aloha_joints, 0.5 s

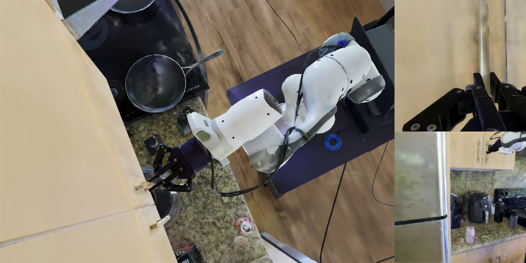R joints 7 -20 -2 -104 3 156 -6, 628 50 669, 94 11 -33, -12 99 0, 13. Camera 540 116 1469, -8 -17 -98, -90 44 0
[0.118, -0.349, -0.034, -1.817, 0.053, 2.722, -0.099, 0.15]

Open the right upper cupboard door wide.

[0.199, -0.486, -0.109, -1.928, 0.177, 2.688, -0.269, 0.00]
